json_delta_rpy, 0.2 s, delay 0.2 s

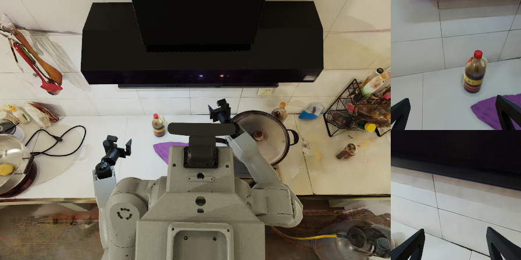R 593 -74 376, 89 39 -23, 40 -92 -1, 65. L 380 406 353, 93 -15 -35, -16 -99 -1, 89. Camera -155 4 1459, 48 2 -88, 3 -100 -1

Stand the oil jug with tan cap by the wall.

{"right": {"position": {"x": 3.5, "y": -26.8, "z": -0.1}, "rotation": {"roll": 0.0, "pitch": 0.3, "yaw": 1.5}, "grip": 0.73}}
